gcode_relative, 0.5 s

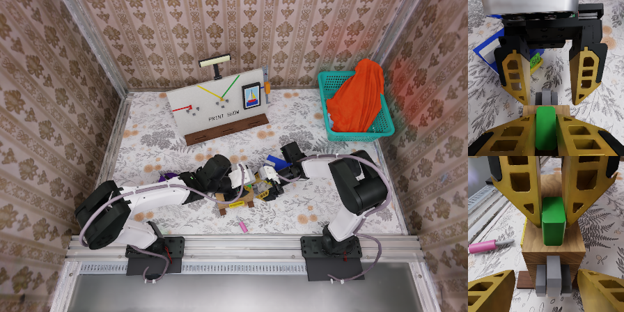R 193 -54 69, -26 88 -40, 96 27 -1, 51. L 188 -16 108, 20 -74 -64, -96 -27 0, 14. Camera -165 4 949, 49 2 -87, 0 -100 -3

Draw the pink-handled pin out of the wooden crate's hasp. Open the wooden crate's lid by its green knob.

T1 G91 G1 X-0.4 Y-0.5 Z0.3 A0.0 B0.0 C0.0 S52.4
T2 G91 G1 X0.0 Y0.0 Z0.0 A0.0 B0.0 C0.0 S3.6
